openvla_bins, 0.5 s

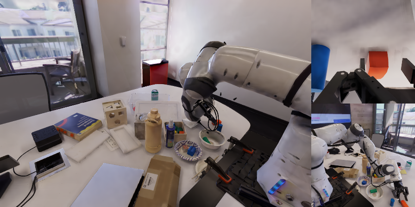R 424 131 1113, 62 61 49, -21 -47 86, 60. Camera 655, 2 -88 -47

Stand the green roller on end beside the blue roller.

112 115 87 130 162 171 147
